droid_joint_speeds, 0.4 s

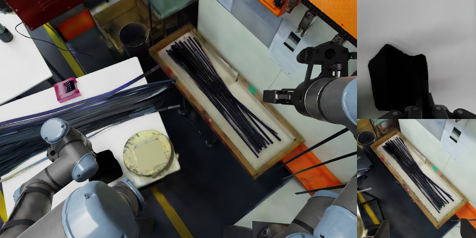R joints -41 -53 -111 -86 70 44, 369 -227 512, 47 3 -88, 3 -100 -2, 88. L joints -45 -78 -154 -38 90 -74, 276 393 103, 0 0 -100, 89 46 0, 9. Camera 77 -1 1072, 36 6 -93, 8 -100 -4

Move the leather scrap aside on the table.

[0.00, 0.00, 0.00, 0.00, 0.00, 0.00, 0.00, 0.03, 0.24, 0.05, -0.30, 0.00, 0.03, 1.00]
